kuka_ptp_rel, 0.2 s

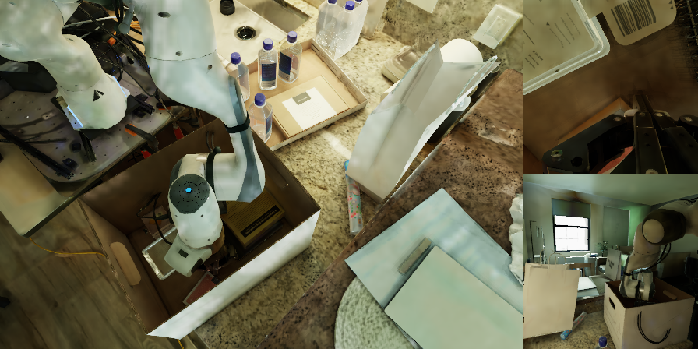R joints 28 46 -28 -123 58 166 -11, 547 -94 23, 13 -12 -98, 58 81 -2, 0. Camera 756 -140 883, -31 33 -89, 74 68 -1

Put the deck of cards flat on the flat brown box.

PTP_REL {A1 1.50, A2 0.63, A3 -1.85, A4 -0.79, A5 -1.14, A6 -0.25, A7 2.13}
GRIP(0.1)
